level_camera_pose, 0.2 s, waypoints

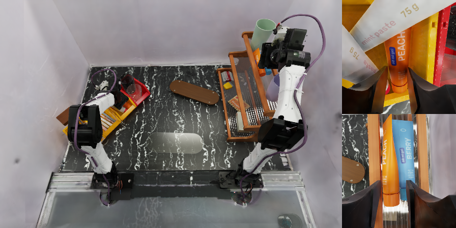R 404 620 618, 4 62 78, 100 -1 -4, 39. L -301 900 605, -22 82 53, 62 -31 73, 27. Camera 947, -2 86 50, 100 2 0
R601655404504562578600499496039 L425725401478582553562469573027

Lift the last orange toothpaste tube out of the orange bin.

R601654403504561579600499495039 L425724400480584551561470573000
